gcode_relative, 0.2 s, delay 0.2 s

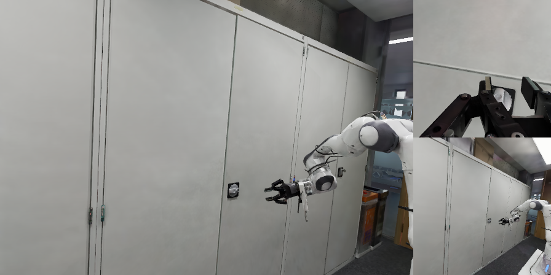R 651 -7 270, 59 75 -29, 13 27 96, 41. Camera -141 988 650, 80 -59 -8, -58 -81 7

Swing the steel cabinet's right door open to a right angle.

G91 G1 X22.2 Y6.5 Z-6.0 A3.2 B-2.1 C-7.0 S41.1
